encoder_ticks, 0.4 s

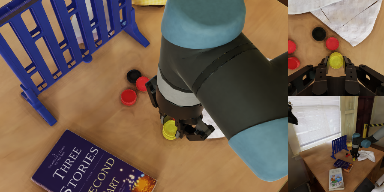R joints -189 -66 118 -142 -90 77, 528 51 39, 0 0 -100, -100 -6 0, 29. Camera 414 219 536, 35 -29 -89, -63 -77 1
-104,1295,3391,435,1023,2929,29

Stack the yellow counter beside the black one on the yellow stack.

-104,1295,3391,435,1023,2929,42
